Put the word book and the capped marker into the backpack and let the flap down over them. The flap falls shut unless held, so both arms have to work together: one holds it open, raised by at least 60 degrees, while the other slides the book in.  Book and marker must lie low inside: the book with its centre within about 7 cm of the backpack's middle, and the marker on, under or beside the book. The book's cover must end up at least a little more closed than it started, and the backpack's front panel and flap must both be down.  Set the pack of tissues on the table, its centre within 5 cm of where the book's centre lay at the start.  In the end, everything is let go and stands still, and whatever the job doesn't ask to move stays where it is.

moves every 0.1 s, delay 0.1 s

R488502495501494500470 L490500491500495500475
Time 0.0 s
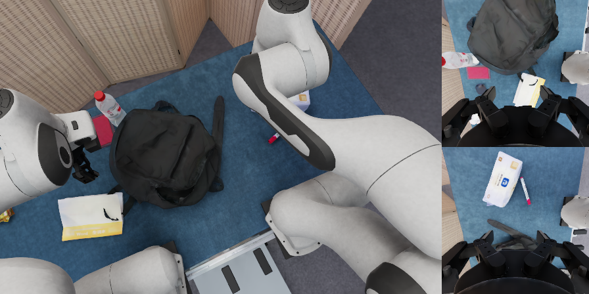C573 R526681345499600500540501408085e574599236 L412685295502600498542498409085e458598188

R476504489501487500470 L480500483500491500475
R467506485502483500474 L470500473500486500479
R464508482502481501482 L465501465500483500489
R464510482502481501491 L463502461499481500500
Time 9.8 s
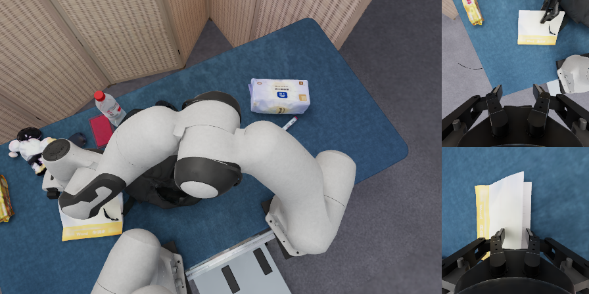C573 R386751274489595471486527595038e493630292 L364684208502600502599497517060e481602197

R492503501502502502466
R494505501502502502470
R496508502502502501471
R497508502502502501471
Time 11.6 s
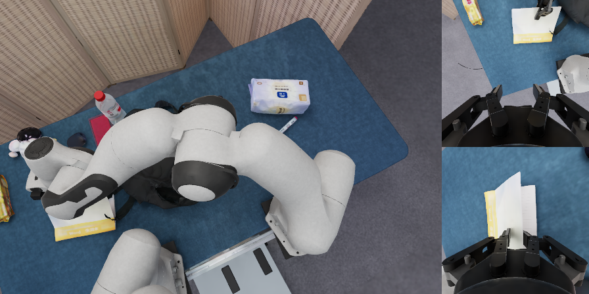C573 R378744271489594469487529595018e491633290 L364684208502600502599497517060e481602197

R469526504504502502482
R468526503504502502483
R468526503505502502490
R473515497505502502490
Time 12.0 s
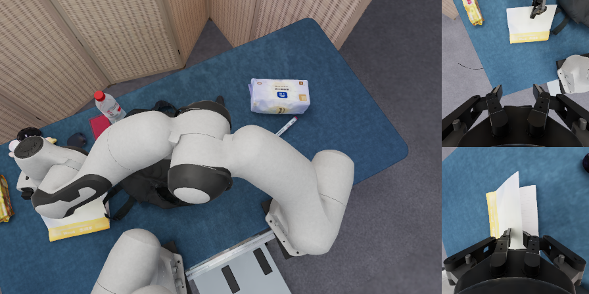C573 R372743271489594468487530594015e489637289 L364684208502600502599498517060e481602197

R479503492505502502490
R485493484505502502490
R490486479505502502487
R494477473504502501488
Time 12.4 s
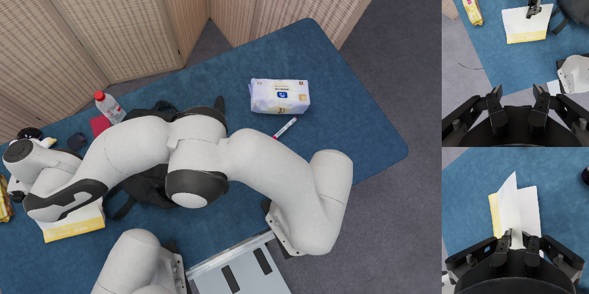C573 R368740268488595470486529595012e487639287 L364684208502600502599498517060e481602197

R498469469505502501488
R501466470505502501490
R504460478506502500490
R507457487507503499491
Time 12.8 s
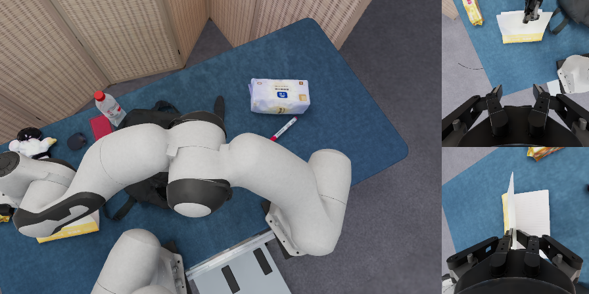C573 R366732259486595472485526595008e488636283 L364684208502600502599498517060e481602197

R509454494508503499493
R508452504508503500493
R507450509509503500493
R506450514509502500493
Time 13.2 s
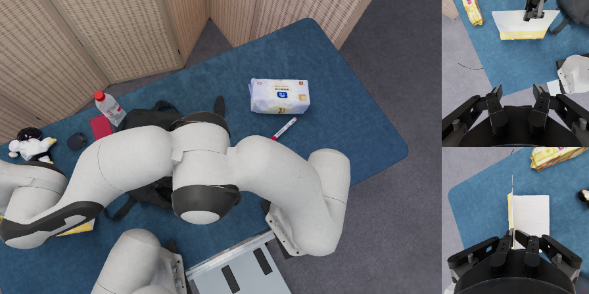C573 R366719257485596477486521597007e491630280 L364684208502600502599498517060e481602197

R505463511507502500493
R503463510506502500493
R501462510506503500493
R500457511507503500493
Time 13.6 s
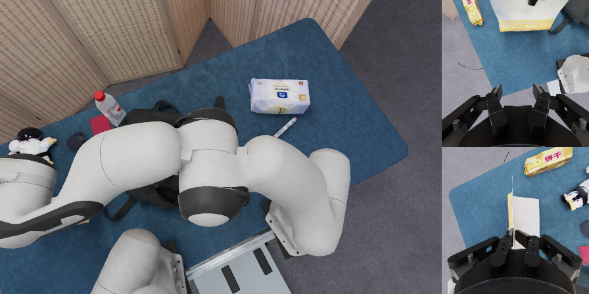C573 R367707262485597483485515598007e494625280 L364684208502600502599498517060e481602197

R499464508506502500493
R500461506506504501493
R501459505506505501493
R503454506506506500493
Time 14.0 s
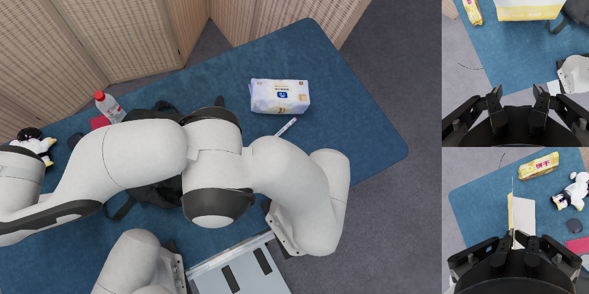C573 R366695266484598488487510599007e496622279 L364684208502600502599498517060e481602197

R503462503504505500493
R505459501503508500493
R507458500503511500493
R510454499503514500493
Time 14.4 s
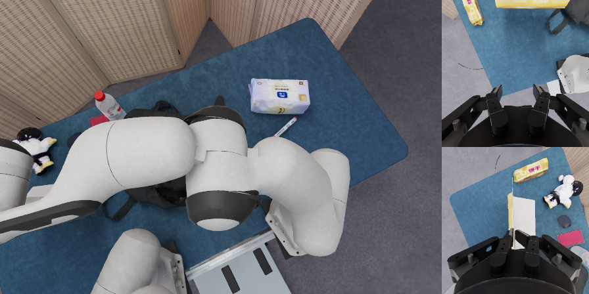C573 R368685268484598491491507599007e498619278 L364684208502600502599498517060e481602197

R508462497503511501493
R511460497502512501493
R513459497502514500493
R516455499502516500493
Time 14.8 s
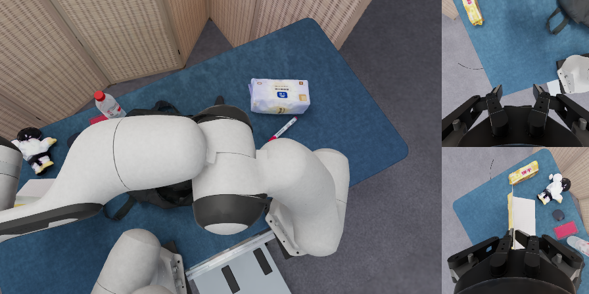C573 R370674269483598495502506600007e501616277 L364684208502600502599498517060e481602197

R512463498502513500493
R518464500502514501493
R523465502501516501493
R529464505501518500493
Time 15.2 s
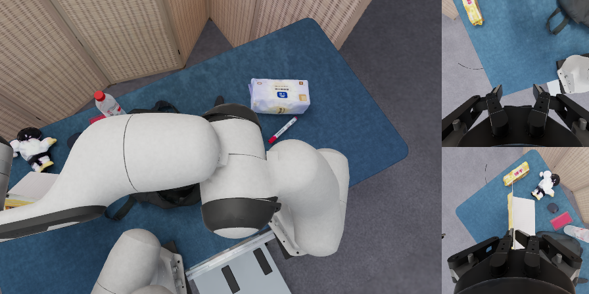C573 R374662271483598498517505598007e505612275 L364684208502600502599498517060e481602197

R526473503501514500493
R533478505501514500493 L503501507499501500500
R539484508501515500493 L507502515
R547486512501517500493 L510503522499503500500
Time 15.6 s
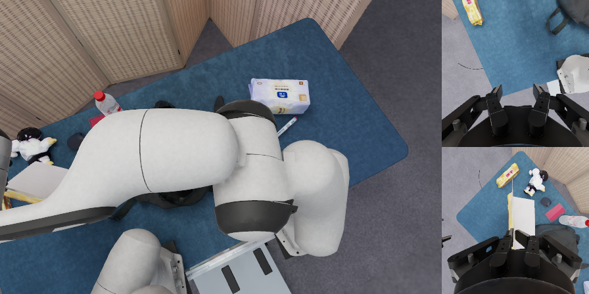C573 R380654273483599501528504596007e510607275 L364685208502600502599497517060e481602197

R540489509500514500493 L508501520
R543491510499514501493 L511501529501503501500
R545494511499515501493 L515501537502504501500
R549496513498516502493 L519502546502504501500
